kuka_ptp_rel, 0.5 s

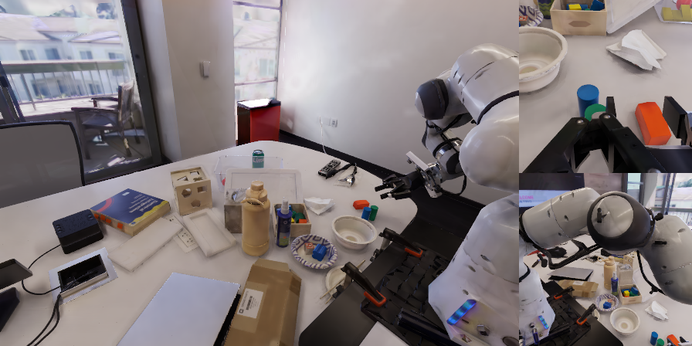R joints -48 69 -30 -83 77 83 17, 362 -429 104, 60 67 -44, 75 -66 3, 49. Camera 50 533 655, 65 -60 -47, -67 -74 2

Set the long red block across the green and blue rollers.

PTP_REL {A1 3.14, A2 3.41, A3 -0.36, A4 7.74, A5 -2.98, A6 4.53, A7 3.84}
GRIP(50.3)
